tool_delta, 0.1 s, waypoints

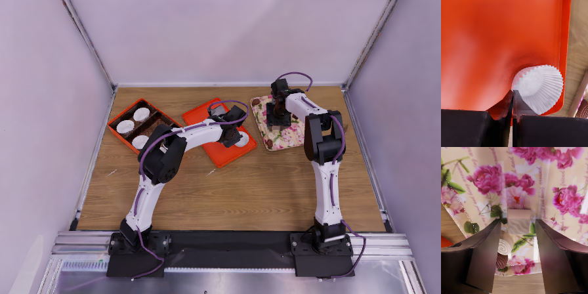R 223 929 677, 0 94 34, 100 0 -1, 45. L 35 913 600, 6 84 55, 86 -32 40, 2. Camera 952, -2 85 53, 100 2 0

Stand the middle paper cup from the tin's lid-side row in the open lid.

R499499499500500501501 L500499500500499502499
